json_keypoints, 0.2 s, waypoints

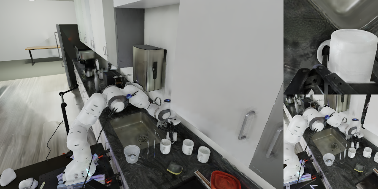R 706 -75 178, 15 -10 -98, 69 72 3, 69. Camera -8 -901 1054, 41 81 -42, 89 -46 0
{"arm": {"points": [688.6, -64.1, 295.7, 675.6, -107.7, 176.1, 736.9, -43.2, 179.0]}}

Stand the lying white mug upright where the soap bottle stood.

{"arm": {"points": [687.0, -63.1, 306.0, 687.6, -92.2, 187.0, 721.2, -56.7, 188.6]}}
